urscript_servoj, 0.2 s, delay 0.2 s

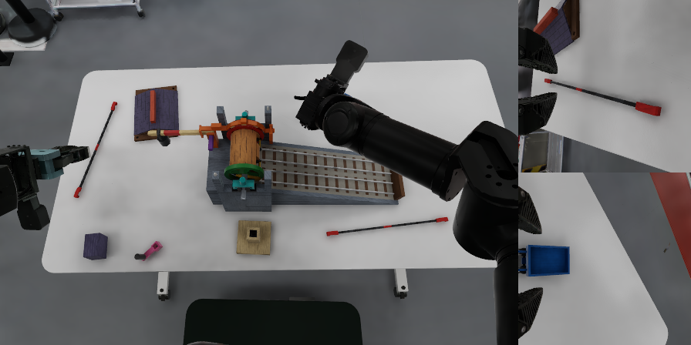R joints -77 -19 100 -62 -131 -8 -67, 665 -184 89, 53 -37 -76, -57 -82 0, 64. L joints -69 76 -91 -84 -86 -21 -1, 540 477 78, 64 -11 -76, 6 99 -10, 25. Camera 146 -4 860, 39 4 -92, 2 -100 -4
servoj([-1.3397, -0.3297, 1.7389, -1.0763, -2.2807, -0.1404, -1.1730]) # right
rq_move(83) # right
servoj([-1.1969, 1.3316, -1.5958, -1.4575, -1.5033, -0.3620, -0.0200]) # left
rq_move(188) # left

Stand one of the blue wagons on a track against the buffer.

servoj([-1.3386, -0.3294, 1.7369, -1.0757, -2.2789, -0.1394, -1.1737]) # right
rq_move(84) # right
servoj([-1.1031, 1.3142, -1.5314, -1.4264, -1.6131, -0.3119, 0.0240]) # left
rq_move(191) # left
